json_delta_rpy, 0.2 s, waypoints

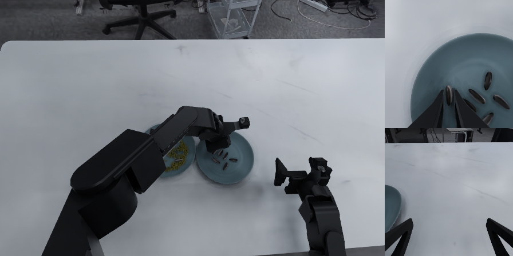R 425 -303 72, 92 -3 -38, -3 -100 0, 99. L 517 -113 26, 4 -49 -87, -100 -7 0, 14. Camera 203 55 755, 45 -8 -89, -7 -100 6

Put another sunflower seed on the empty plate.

{"right": {"position": {"x": 0.0, "y": 0.2, "z": -0.2}}, "left": {"position": {"x": 1.7, "y": 2.6, "z": 8.4}, "rotation": {"roll": 0.6, "pitch": 0.0, "yaw": 0.6}, "grip": 0.23}}
